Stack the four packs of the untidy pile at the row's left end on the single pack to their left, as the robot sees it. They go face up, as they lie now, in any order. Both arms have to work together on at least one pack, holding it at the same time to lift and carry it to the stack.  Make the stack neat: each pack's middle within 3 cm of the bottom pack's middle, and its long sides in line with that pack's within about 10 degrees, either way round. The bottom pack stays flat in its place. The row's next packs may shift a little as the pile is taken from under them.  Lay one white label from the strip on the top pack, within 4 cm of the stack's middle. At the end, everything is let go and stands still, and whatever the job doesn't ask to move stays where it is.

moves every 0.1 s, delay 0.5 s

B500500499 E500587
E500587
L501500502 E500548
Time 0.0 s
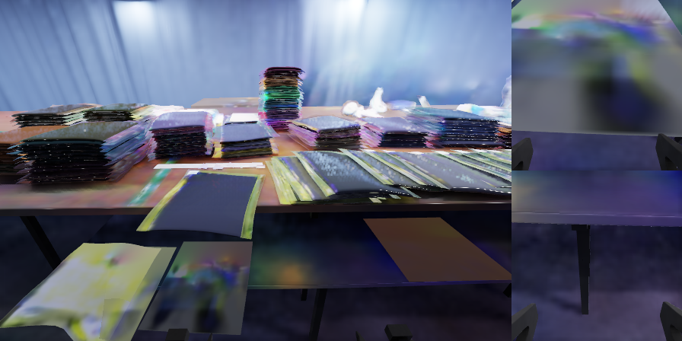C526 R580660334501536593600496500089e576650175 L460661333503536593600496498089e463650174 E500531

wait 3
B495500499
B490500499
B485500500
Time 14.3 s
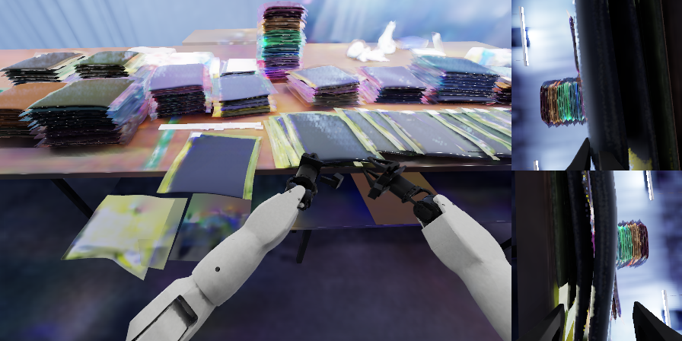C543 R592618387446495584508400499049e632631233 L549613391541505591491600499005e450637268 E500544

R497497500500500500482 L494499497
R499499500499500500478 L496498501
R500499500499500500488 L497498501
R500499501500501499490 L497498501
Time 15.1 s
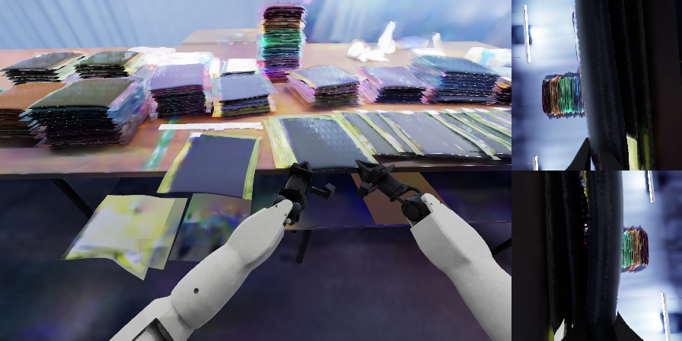C543 R585617387447496584507400500010e630632234 L542613382542504591492600499005e442640261 E500544

R488485500 L487488500501500497495
R492489500501500498491 L490491500
R493491500 L492493500501500498495
R494493500500500498491 L493493501
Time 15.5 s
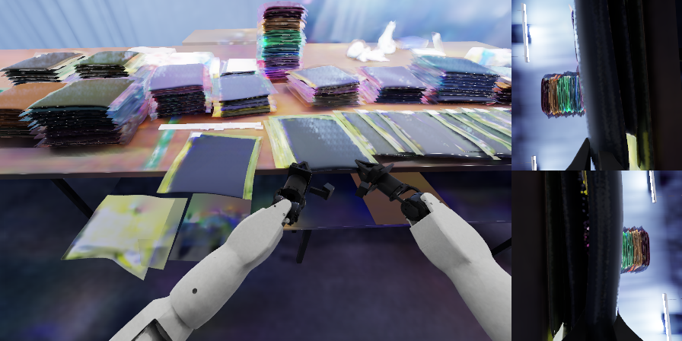C543 R582615387446497584505400500010e630632234 L539612382541504591494600498005e441640260 E500544

R495493500 L493493501
R496492500500501498491 L493492500501500499495
R495492500 L493493500501500498495
R496494500 L494494501
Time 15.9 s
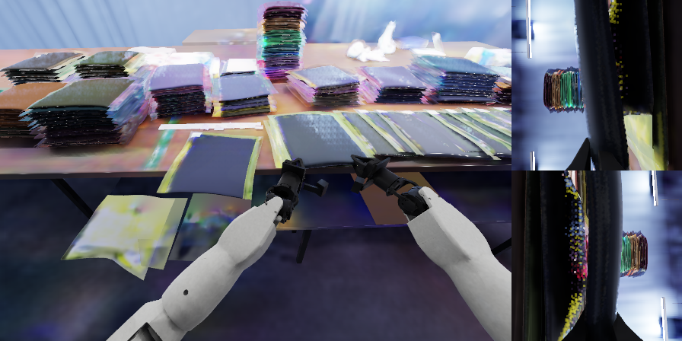C543 R578611387446498584503400500010e629632236 L535609382542502591497600499005e439640259 E500544

R499496501 L497496501
R501498501 L499496501
R502498501 L499496501
R502498501 L499497500
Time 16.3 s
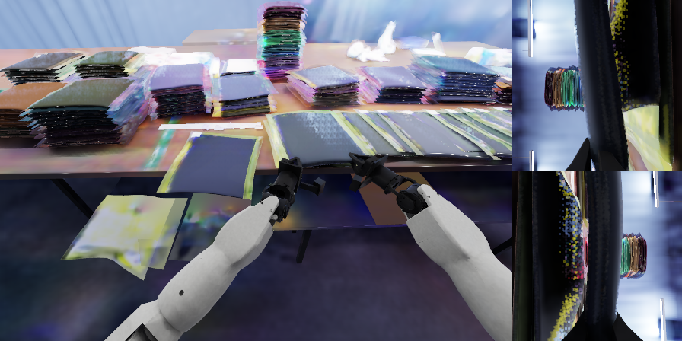C543 R576608387447500585501400500010e629631237 L533608382542501591499600499005e438640259 E500544

R501498500 L499497501
L499497500
L499497500
L499497500
L500498500
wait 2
R485499497 L485498499
R471499494500502500491 L471498497500501500495
R466500493 L464498496500502500495
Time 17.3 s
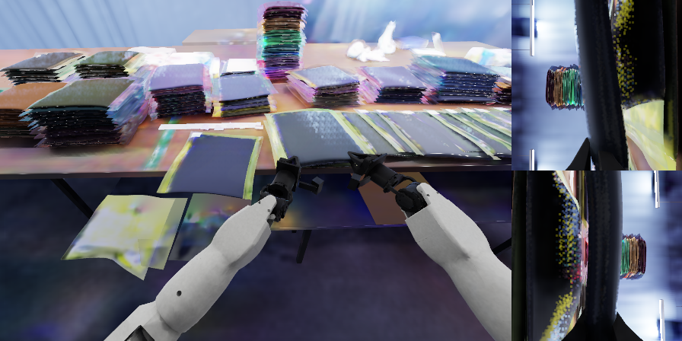C543 R575608387447500585500400500010e629632237 L532607382542501591500600499005e435640258 E500544

R464499493500502500491 L463500496
R465499492500502500491 L463501496499502501495
R467498492 L465500496
R466498493501502500491 L464499496500502500495
R465499493500502500491 L463501496500502500495
R465499492 L465500496
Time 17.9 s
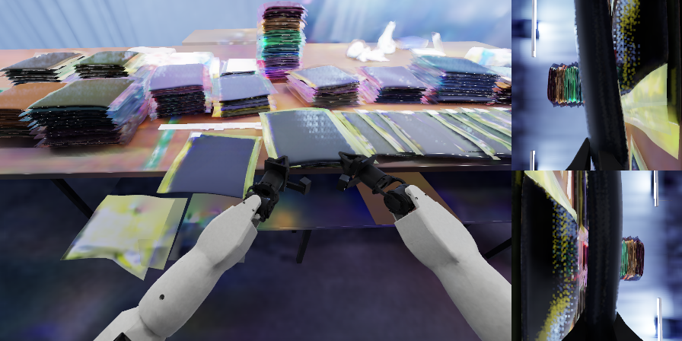C543 R564607384449500586500400500010e625634237 L521606381544501590500600499005e428639254 E500544

R466498493500502500491 L464499496500502500495
R464497493 L463498497
R466498493500502500491 L465499497500502500495
R466500493500502500491 L464500496500502500495
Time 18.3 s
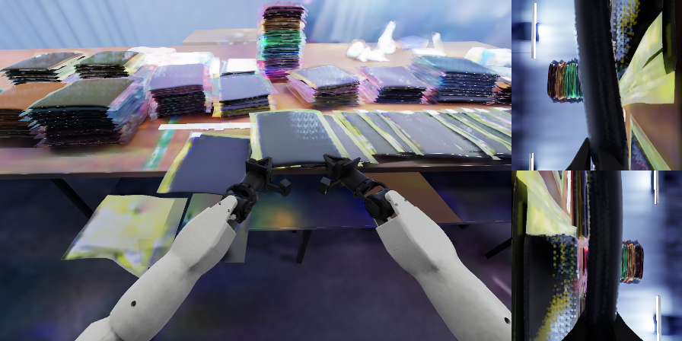C543 R551607381452499588500400499010e618638238 L507606379547501588500600499005e417637250 E500544

R465499493500502500491 L463500496500502500495
R466499493500502500491 L465501496499502500495
R467499494 L465500497
R465498493500502500491 L464498497500502500495
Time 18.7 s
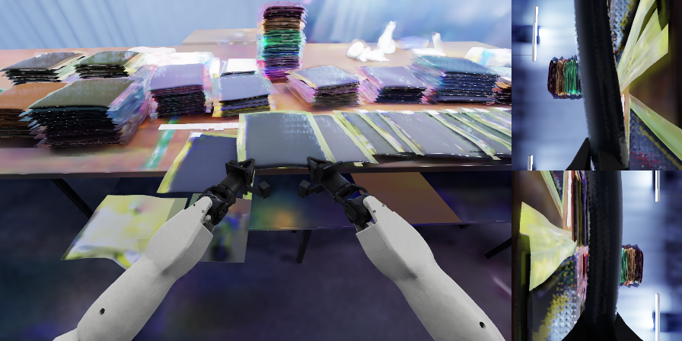C543 R537606379454499589500400499010e611641239 L494606378549501587500600499005e407634244 E500544

R466498493 L465499497
R466499493500502500491 L464500497500502500495
R465499494500502500491 L463501497500502500495
R466500494499502500491 L464502497499502500495
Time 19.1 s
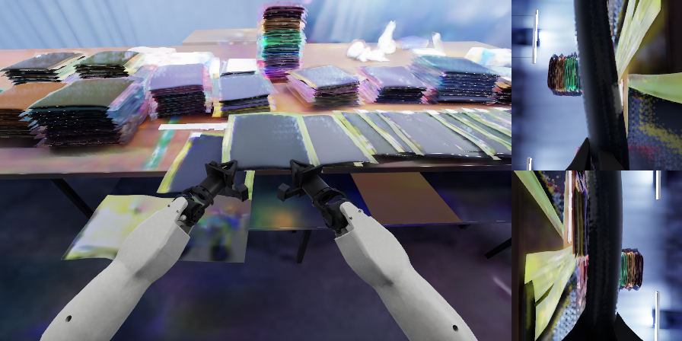C543 R524607376457499590500400499010e602644240 L481606376552501585499600499005e398629239 E500544

R466501494499502500491 L463502497499502500495
R464500493500502500491 L462500497
R466500494500502500491 L464501497499502500495
R466502495 L464504497
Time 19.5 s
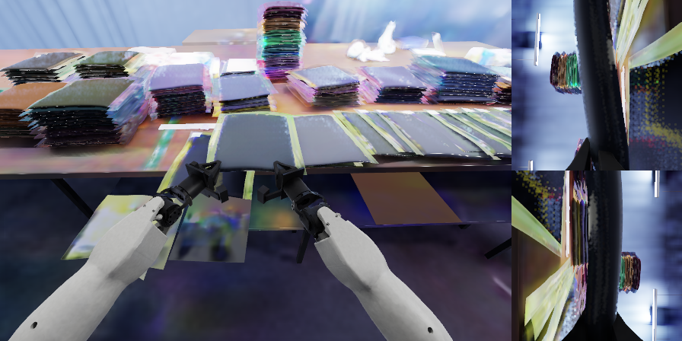C543 R511606373460498592500400498010e594646242 L468606375555500584500600500005e390624234 E500544

R465502494500502500491 L463504497499502499495e487486487
R471503495 L469505497
R472509495499502500491 L471509497499502499495
R471513495 L470514497
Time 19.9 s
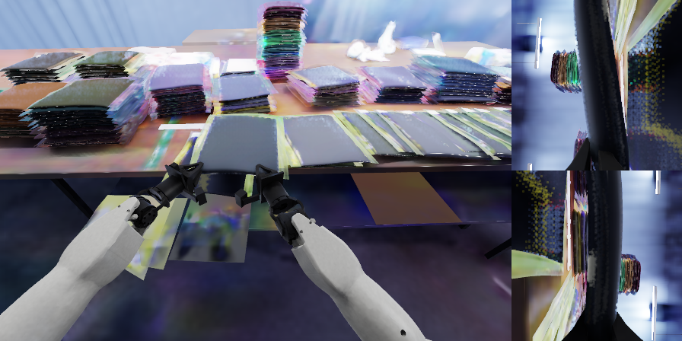C543 R497606370463499593500400499010e584648243 L454606373557501582499600500005e383618229 E500544

R480510497 L479510498
R486513498499501500491 L483513499499501499495
R488516497 L486515499
R488517498500502500491 L487517498
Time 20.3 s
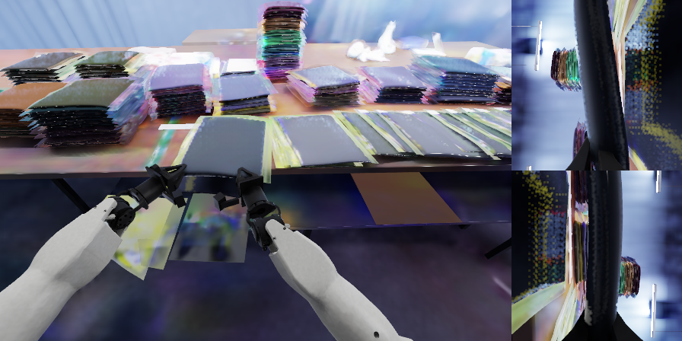C543 R486608368465499594500400499010e575649244 L443607372559501581499600500005e378614225 E500544

R493514499 L491512499
R495511499 L494509499
R496508499 L495508500
R497510500 L495510500
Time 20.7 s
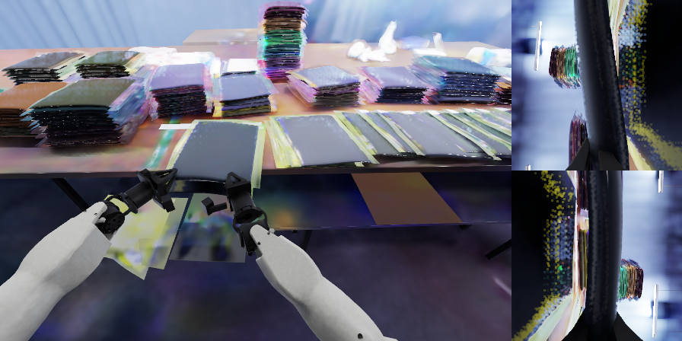C543 R479612367467498594501400499010e570649243 L436611372561500579499600501005e376612223 E500544

R498512500 L496511499499501499495
R499508500 L498508498
R500508500 L499508499
R500508499 L499508499
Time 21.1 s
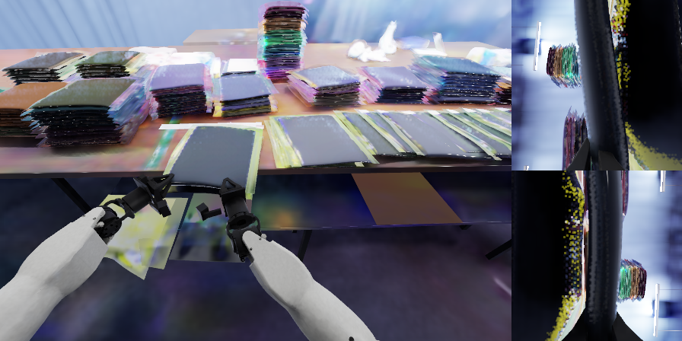C543 R475616366467499594501400499010e567650242 L433615371561500579499600500005e376612222 E500544

R500510499 L500509499
R500509500 L500508500
R500506500 L500505500
R500503500 L501502500
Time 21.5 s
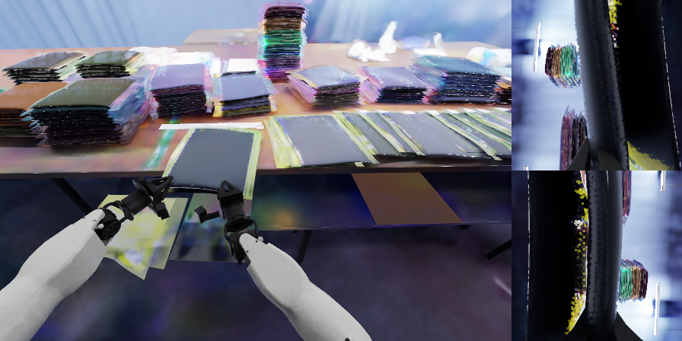C543 R474619366467499594501400499010e566650241 L431618371561501579499600500005e376612221 E500544

hold
hold
hold
hold
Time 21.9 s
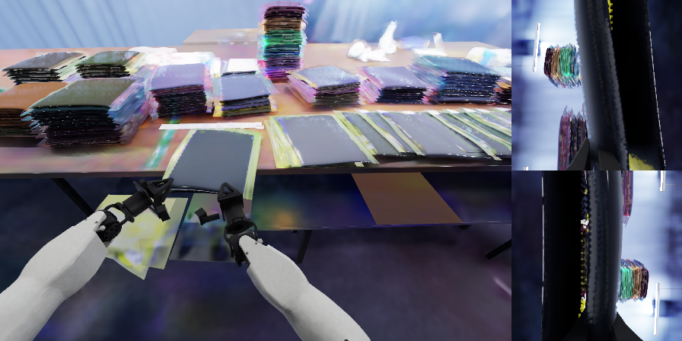C543 R474621366467499595501400499010e566650240 L431620371561501579499600500005e377613221 E500544

hold
L500498500
hold
R501495500500500500514 L499495500500500500514
R501492500500500500507 L500492500500500500512
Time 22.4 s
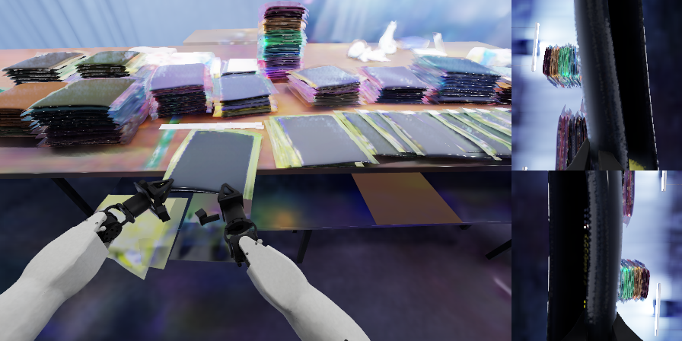C543 R474622366467500595501400500010e566650240 L431621371561501579499600499005e377613221 E500544

R500491501496500501518 L499491501496501501521
R499492501492499502511 L501495500492501503512
R499491502485499503515 L501496501486501504515
R498491503481499503509 L501496501481502504509
R497489503479499504513 L501495502480502505513
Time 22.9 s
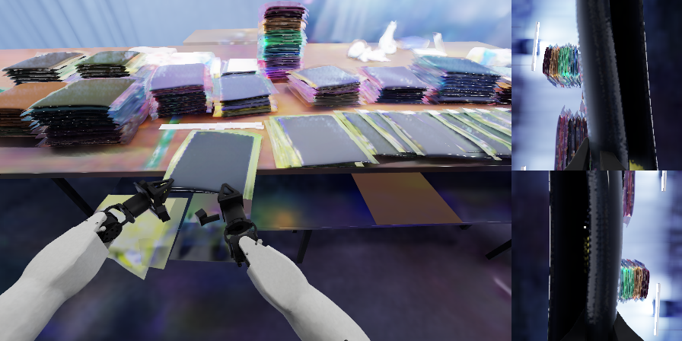C543 R474621366468499595500400499018e566650241 L431619371561500579501600499016e376612222 E500544

R497489502480499504509 L500492503481501506509
R496489498482500504511 L499494498483500506511
R495490494484501504507 L499494494486499505506
R492491484490500503500e498495509 L498500483492500504500
